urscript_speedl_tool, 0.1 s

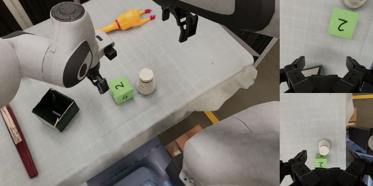R 94 516 451, 0 100 -2, 48 -2 -88, 85. L -160 685 368, -3 100 2, 69 3 -72, 85. Camera 826, -1 90 43, 100 1 0

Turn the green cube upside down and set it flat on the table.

speedl(in_tool([0.000, 0.000, 0.000, 0.00, 0.00, 0.00]), a=5) # right
rq_move(0) # right
speedl(in_tool([0.098, 0.045, 0.031, -0.01, -0.01, 0.31]), a=5) # left
rq_move(0) # left
